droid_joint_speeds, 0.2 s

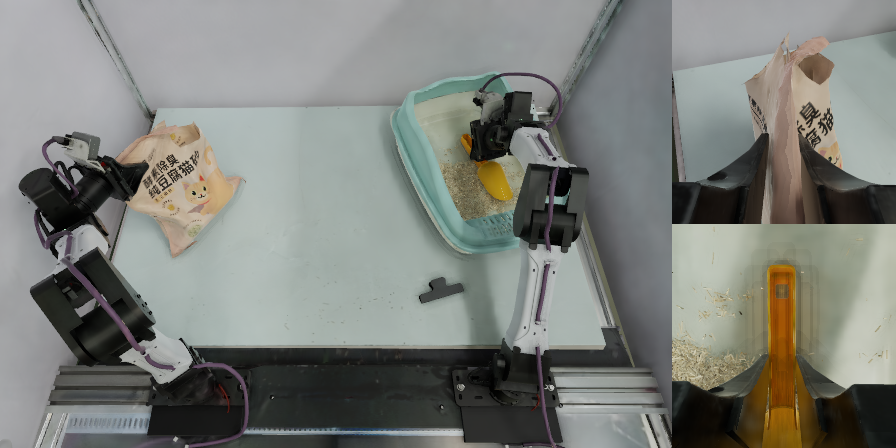R joints -7 139 113 -27 -17 -18, 586 -336 28, 61 22 -76, 31 -95 -3, 21. L joints 39 89 53 27 61 4, 401 441 229, 92 -39 -7, -38 -92 8, 21. Camera -174 5 949, 51 3 -86, 1 -100 -3

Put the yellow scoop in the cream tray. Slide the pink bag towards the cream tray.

[0.00, 0.05, -0.02, 0.06, 0.00, -0.01, 1.00, 0.00, 0.02, -0.04, 0.05, 0.01, 0.01, 1.00]
